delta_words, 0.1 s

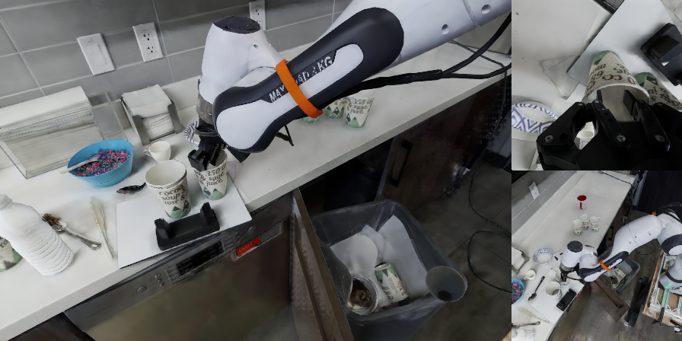R -145 420 519, -32 93 18, -49 0 -87, 39. Camera 517, -4 65 76, 100 7 0

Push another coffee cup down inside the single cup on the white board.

R left 1 up 7 tipaway 0 close 14
